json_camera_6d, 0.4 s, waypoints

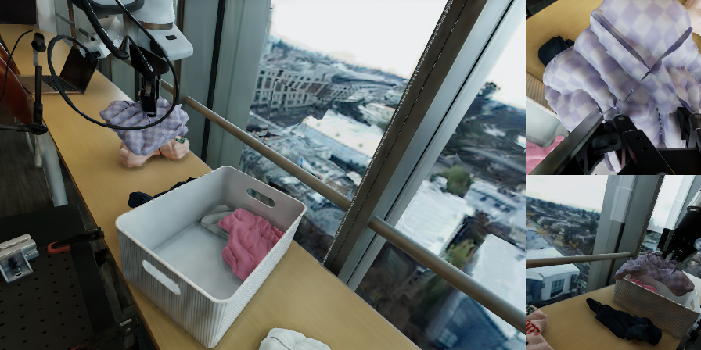R -267 -154 626, -27 65 71, -15 -76 63, 41. Camera 552, 22 -85 -49
{"arm": {"position": [-0.267, -0.154, 0.626], "rotation": [-0.950, -0.061, -0.307, -0.155, -0.761, 0.630], "gripper": 0.041}}

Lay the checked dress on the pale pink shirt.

{"arm": {"position": [-0.386, -0.177, 0.745], "rotation": [-0.951, -0.075, -0.301, -0.117, -0.812, 0.572], "gripper": 0.002}}
